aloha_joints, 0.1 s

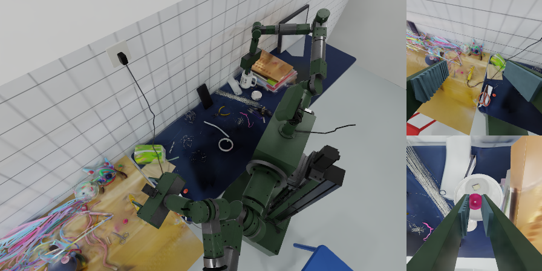R joints 42 26 -47 -94 107 81 37, 379 -582 131, 1 1 -100, -27 -96 -1, 17. L joints -129 23 76 -142 -105 74 -57, 338 482 445, 77 1 -64, 4 -100 3, 86. Camera 51 574 1162, 27 -45 -85, -86 -51 0
[-2.251, 0.398, 1.323, -2.473, -1.840, 1.298, -1.002, 1.00, 0.738, 0.451, -0.814, -1.643, 1.869, 1.417, 0.644, 0.19]

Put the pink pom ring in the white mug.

[-2.251, 0.398, 1.323, -2.473, -1.840, 1.298, -1.002, 1.00, 0.711, 0.442, -0.817, -1.643, 1.867, 1.384, 0.635, 0.00]
